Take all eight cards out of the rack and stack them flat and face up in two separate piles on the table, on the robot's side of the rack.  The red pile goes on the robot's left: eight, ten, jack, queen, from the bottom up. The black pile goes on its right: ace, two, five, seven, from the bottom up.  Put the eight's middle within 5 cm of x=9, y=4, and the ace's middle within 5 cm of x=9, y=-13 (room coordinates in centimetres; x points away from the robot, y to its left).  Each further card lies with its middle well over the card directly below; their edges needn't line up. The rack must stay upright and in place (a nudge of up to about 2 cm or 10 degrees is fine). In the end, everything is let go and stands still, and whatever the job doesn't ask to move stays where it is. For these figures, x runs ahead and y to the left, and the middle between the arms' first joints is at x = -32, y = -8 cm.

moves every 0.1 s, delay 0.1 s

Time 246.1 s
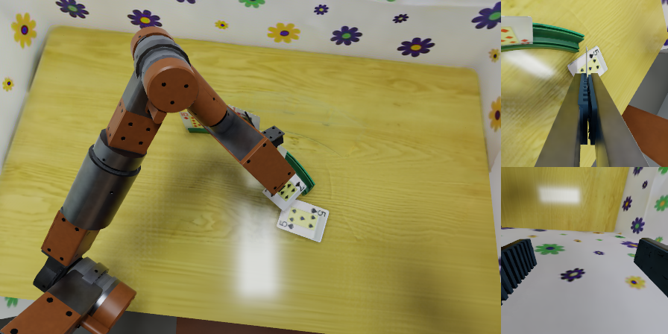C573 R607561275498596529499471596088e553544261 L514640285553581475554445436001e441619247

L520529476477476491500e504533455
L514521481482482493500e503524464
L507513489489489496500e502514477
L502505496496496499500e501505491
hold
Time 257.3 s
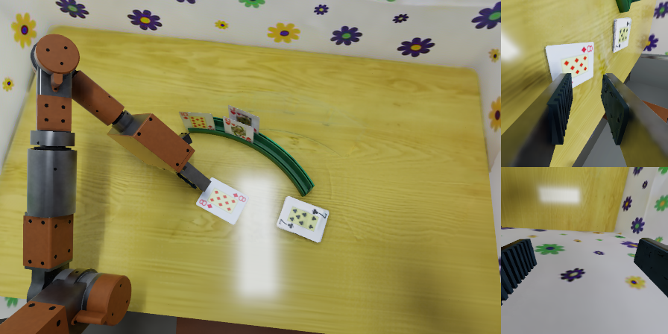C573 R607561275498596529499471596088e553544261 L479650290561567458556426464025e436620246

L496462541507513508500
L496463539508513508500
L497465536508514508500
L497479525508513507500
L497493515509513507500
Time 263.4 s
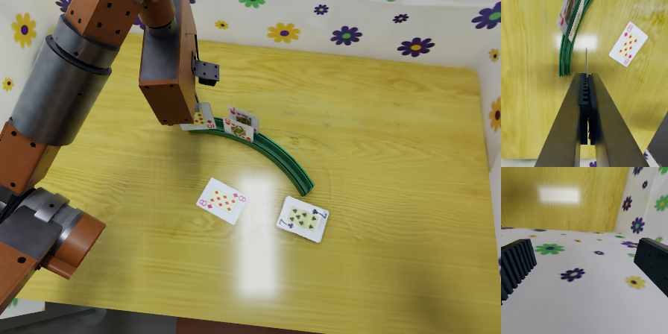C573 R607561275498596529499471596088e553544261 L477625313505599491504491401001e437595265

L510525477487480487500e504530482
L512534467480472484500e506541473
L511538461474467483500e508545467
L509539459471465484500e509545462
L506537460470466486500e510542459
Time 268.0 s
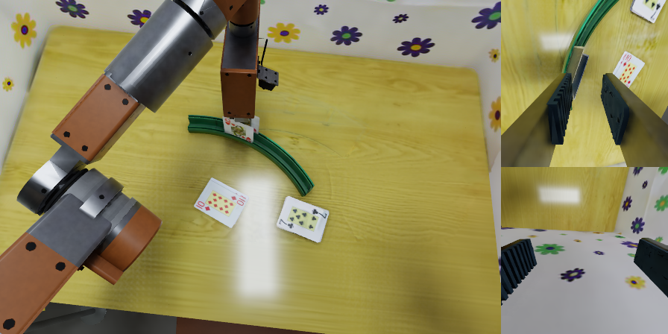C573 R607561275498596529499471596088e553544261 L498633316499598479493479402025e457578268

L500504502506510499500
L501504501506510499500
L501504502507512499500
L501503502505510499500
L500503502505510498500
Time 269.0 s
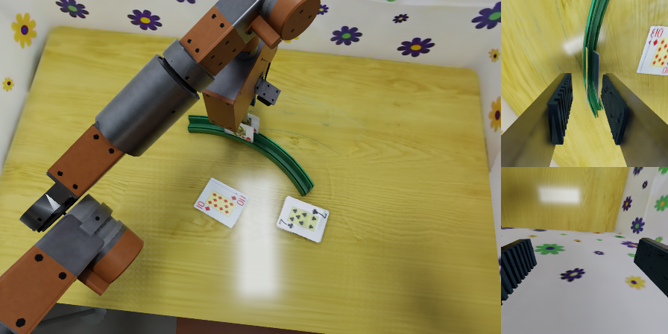C573 R607561275498596529499471596088e553544261 L499636318500600500458500409025e450591265

hold
hold
L500505500500500500490
L500511500500500500490
L499511500500500500489
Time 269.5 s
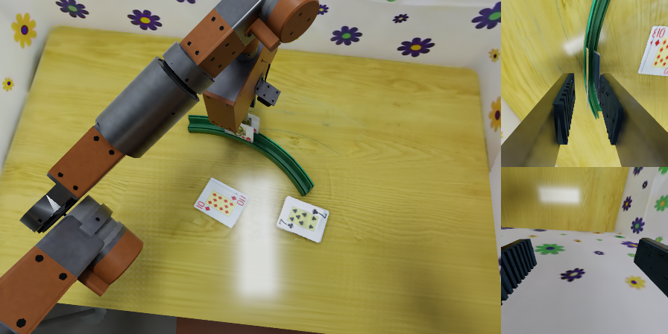C573 R607561275498596529499471596088e553544261 L499637318501600500458500409018e450592265

L499510500500500500493
L500505500500500500488
L500502500500500501491
hold
hold
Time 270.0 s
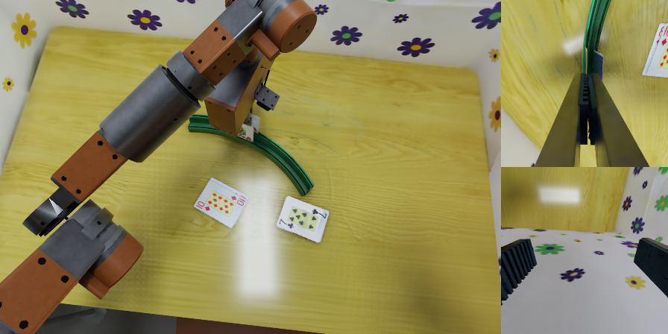C573 R607561275498596529499471596088e553544261 L499640318500600500458500409001e450593264

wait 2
L500496500
L500492500
L500491500
L500490500
L500490500
L500490501
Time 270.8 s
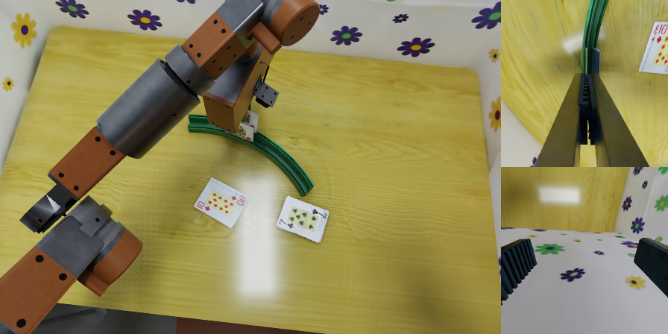C573 R607561275498596529499471596088e553544261 L498637318499600500458500409001e450591265

L500483500
L500476500
L500470501
L500466501
L495471490500492499500
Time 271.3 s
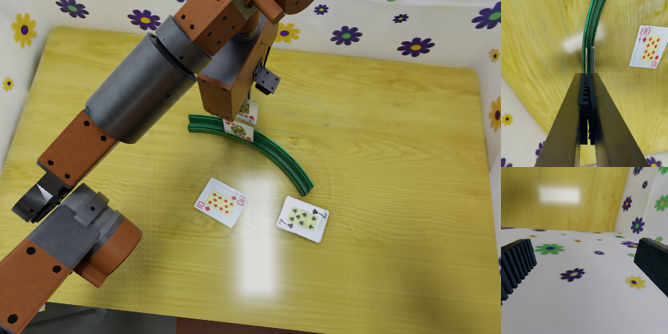C573 R607561275498596529499471596088e553544261 L498625318499600500458499409001e451586267

L490478478500483499500
L494491485500489500500
L500498496
L500500500
hold
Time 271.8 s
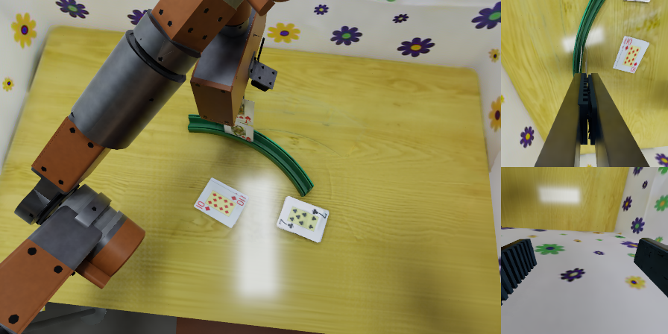C573 R607561275498596529499471596088e553544261 L495617313499600500473500404001e451588266

hold
L500502498499498498500e499503499
L499509493495492495500e498511496
L497519487489484491500e498521491
L496527481484476488500e497530486
L494532476480471486500e496536481
L491535472476467486500e495540476
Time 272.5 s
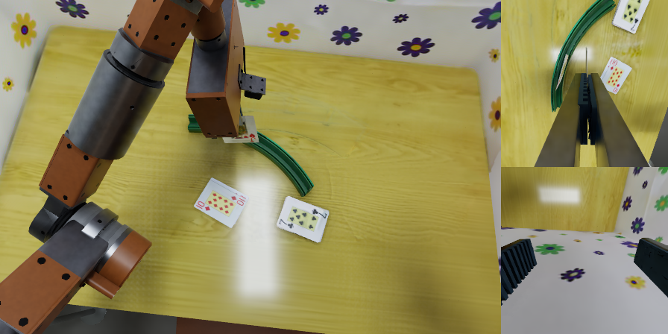C573 R607561275498596529499471596088e553544261 L495626306517597484500484401001e450597261

L488537470473465487500e496541472
L485537470472465489500e497540469
L484536470471466491500e497537468
L484533472473469493500e498532469
L485528475477474495500e498526472
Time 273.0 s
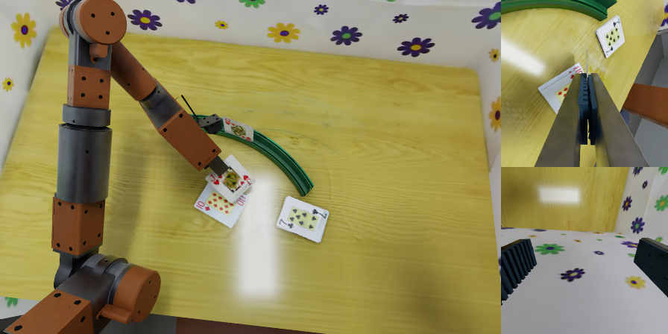C573 R607561275498596529499471596088e553544261 L488644291554576463547436439001e449616247

L488521480482481496500e499519479
L492513488489489498500e499511487
L497505495496496499500e499504495
hold
hold
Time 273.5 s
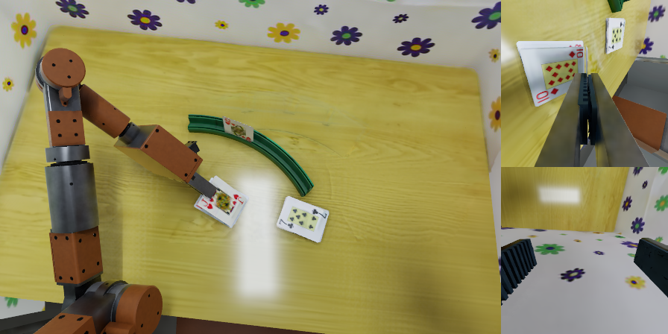C573 R607561275498596529499471596088e553544261 L483651284566564462555423468001e448624239

hold
hold
L500500500500500500524
L500500501500500500524
L498502502500500500517
L496504502
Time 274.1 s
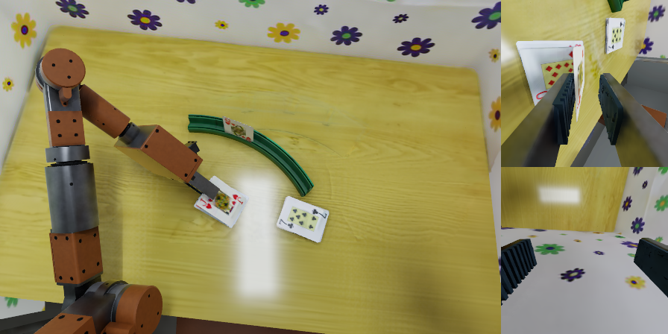C573 R607561275498596529499471596088e553544261 L483651284566564461555423468023e448623239

L492502504
L490499506
L502484518502507504500
L514471529504514507500
L519463534507516508500
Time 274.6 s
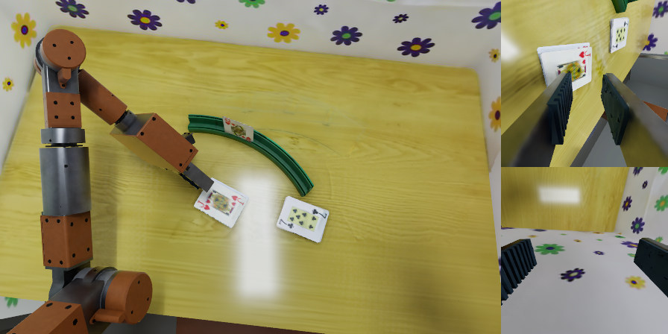C573 R607561275498596529499471596088e553544261 L482649289561567458556426463025e445618245

L518463533507516508500
L514470526507516507500
L510478520507515507500
L507488514508515506500
L505493512508516506500
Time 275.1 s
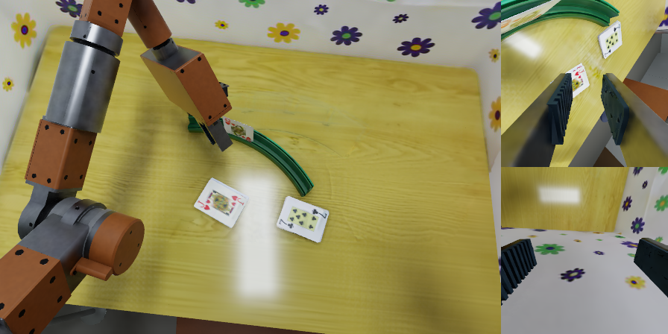C573 R607561275498596529499471596088e553544261 L489634303538579453550439438025e448594263

L505498510508516506500
L505499511509516505500
L504503509508515504500
L504504508508513504500
L503503506505509502500
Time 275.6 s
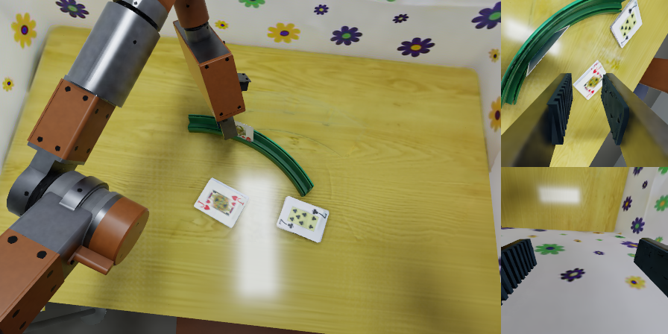C573 R607561275498596529499471596088e553544261 L491635308517589458533454418025e452582267

L503503505505509502500
L502504505506510502500
L502505504505509501500
L502503503503506501500
L502503503504506501500
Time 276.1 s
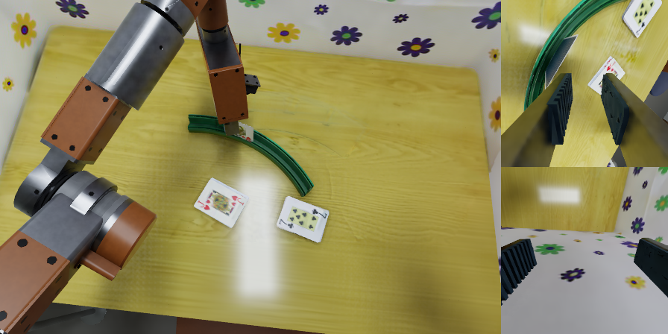C573 R607561275498596529499471596088e553544261 L493637311508593464520463409025e455581267

L502504504505508501500
L502504503505508501500
L501503502504507501500
L501503502505508500500
L501503503506510500500
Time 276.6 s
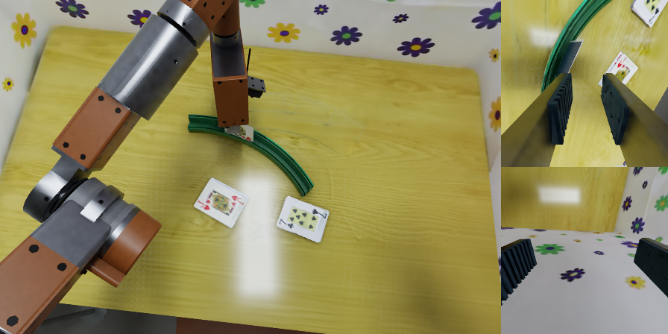C573 R607561275498596529499471596088e553544261 L494638313502596472507472404025e456583266

L501504503506511500500
L500502502503506500500
L500502501504506500500
L501502502507511500500
L501504502506510500500
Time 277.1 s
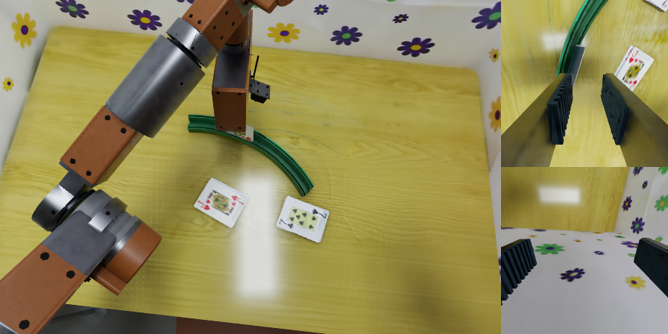C573 R607561275498596529499471596088e553544261 L495639314499598482491482402025e455588265

L501504502506510499500e489511499
L501503502507512498500e487513498
L499503502506509499500
L500503502506509499500
L501503503507512498500
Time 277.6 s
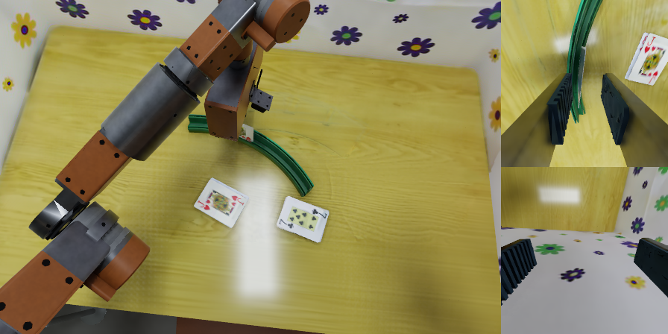C573 R607561275498596529499471596088e553544261 L496640315498600494472494404025e451594263

L500503502505510498500
L499502501502504499500
hold
hold
hold
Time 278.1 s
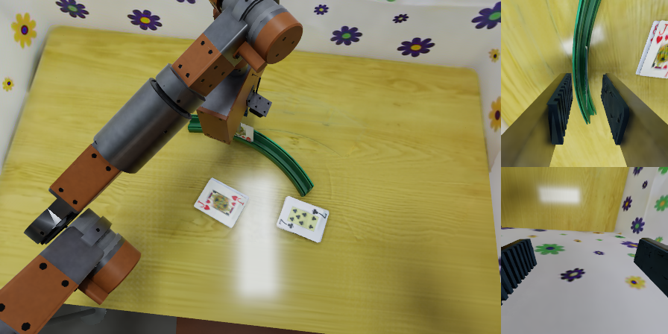C573 R607561275498596529499471596088e553544261 L496641316500600500461500408025e448598262

L500506500500500500490
L500512500500501500490
L500512500500501500489
L500509500500500501493
L500505500500500501488
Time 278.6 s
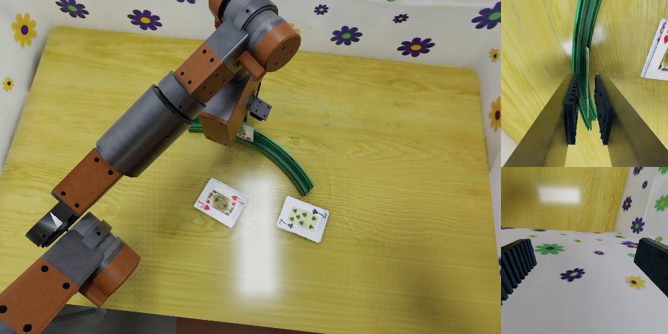C573 R607561275498596529499471596088e553544261 L496645316500600500461500408011e447599261

L500501500500500500491
hold
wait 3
L500496500
L500493500
L500491500
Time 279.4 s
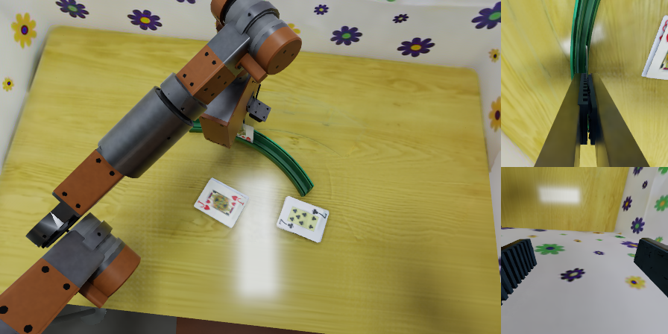C573 R607561275498596529499471596088e553544261 L495645316499600500461500408001e447599261

L500490500
L500490500
L500490500
L501483501
L501476501
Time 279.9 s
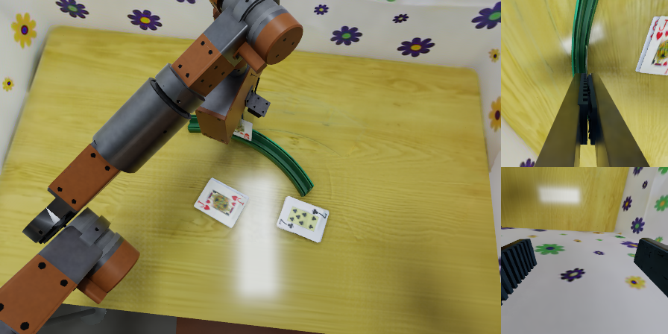C573 R607561275498596529499471596088e553544261 L495640316499600500461499408001e447597262

L493471482496493498500
L485470462491486497500
L491484476494492497500
L499497495
hold
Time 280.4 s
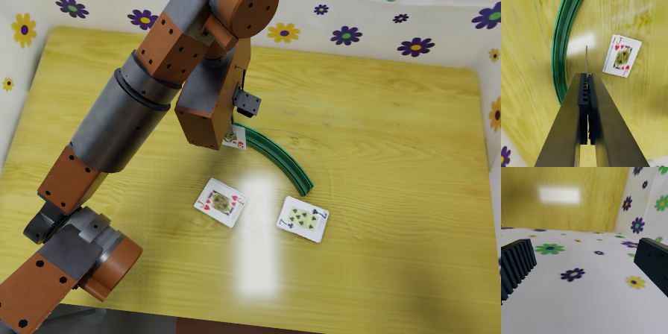C573 R607561275498596529499471596088e553544261 L491628306503600492472493404001e448597262

hold
hold
L500501499499497499500e500501499
L499506495495491496500e500507496
L498511490491483493500e501514491
L497516486486475491500e501520486
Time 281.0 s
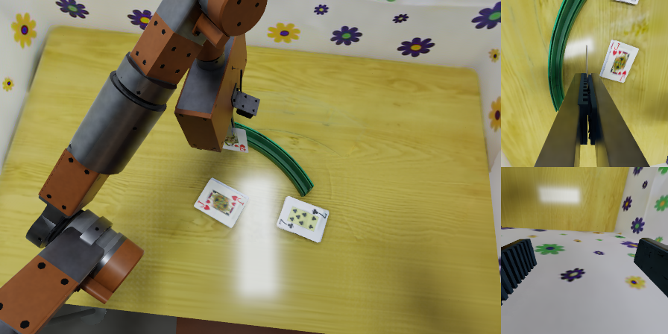C573 R607561275498596529499471596088e553544261 L491630305508599488481489402001e448600261

L496520482482470489500e500525482
L494523479478466488500e500528478
L492525477475464489500e501529476
L490525476474465491500e502528474
L489525476474467492500e503526474
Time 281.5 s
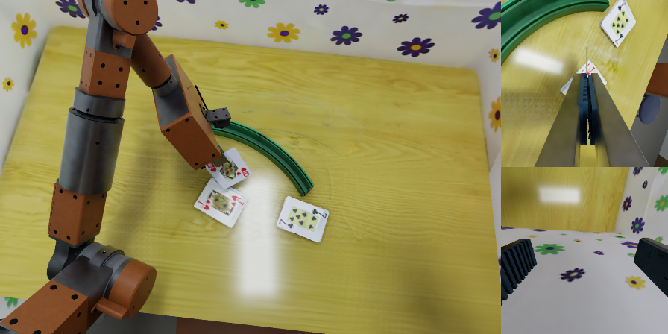C573 R607561275498596529499471596088e553544261 L488641295541585467534452419001e448612251

L490523478475470493500e503523475
L491520480477475495500e502518479
L492515484482482497500e502513484
L495509491490489498500e501508490
L499503497496496499500e501503496
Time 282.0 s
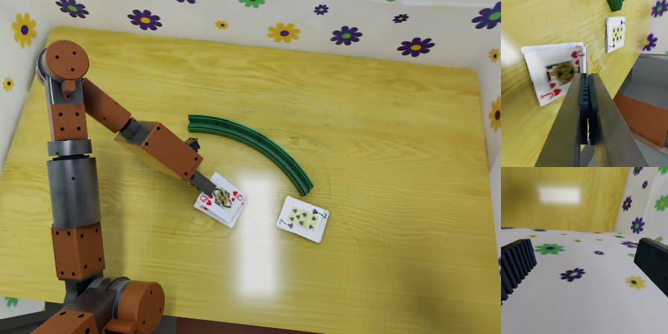C573 R607561275498596529499471596088e553544261 L483651285565566461556425465001e449622240

hold
hold
hold
hold
L500500500500500500524
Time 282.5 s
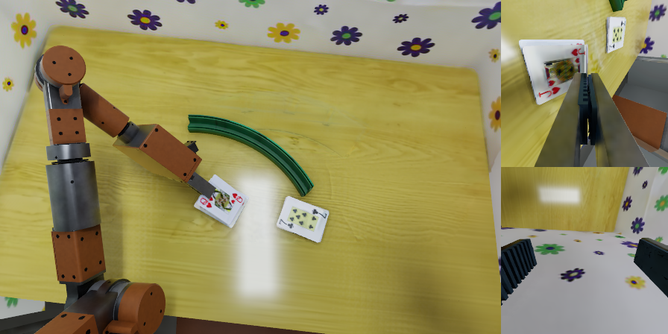C573 R607561275498596529499471596088e553544261 L483651284566564461556424468001e449623239

L500500500500500500524
L498502501500500500517
L496504502
L493502504
L490499506
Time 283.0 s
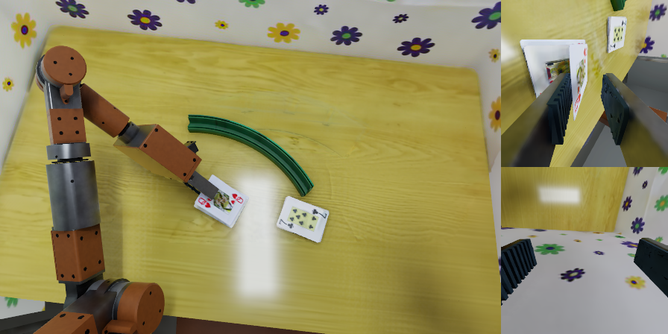C573 R607561275498596529499471596088e553544261 L482652284566564461556423468025e449622240

L487483508500500500516
L484468509500500500516
L482458512501500500527
L480454513501500500520
L480455514501499500511
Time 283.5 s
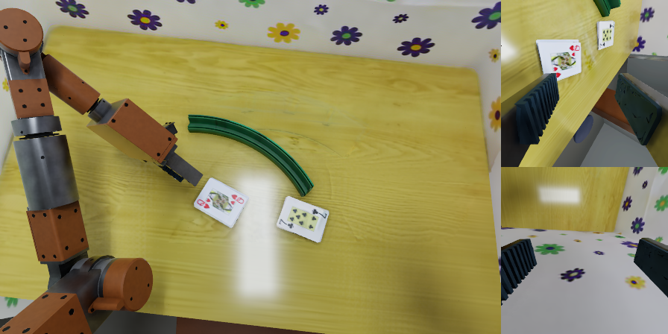C573 R607561275498596529499471596088e553544261 L474638289566564460555423468055e446616247

L481457513
L490476508
L498493503
hold
hold
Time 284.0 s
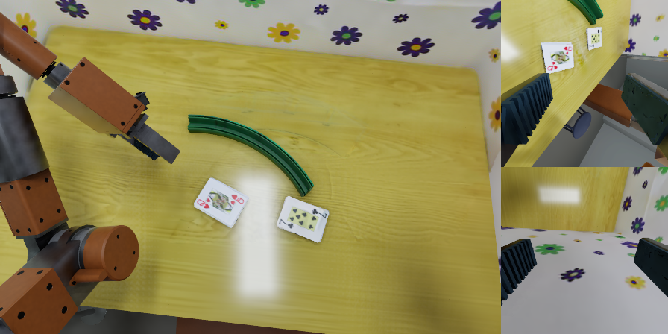C573 R607561275498596529499471596088e553544261 L468625293566565461556424468061e443608255

hold
hold
hold
hold
hold
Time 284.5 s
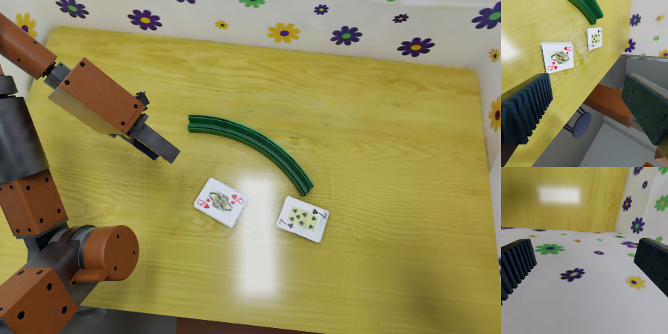C573 R607561275498596529499471596088e553544261 L468625293566565461556424468061e443608255

hold
hold
hold
hold
hold
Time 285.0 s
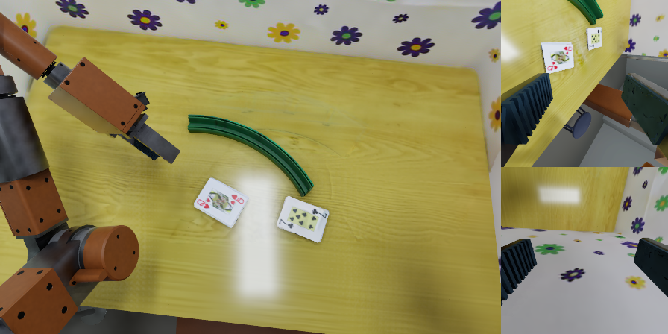C573 R607561275498596529499471596088e553544261 L468625293566565461556424468061e443608255

done
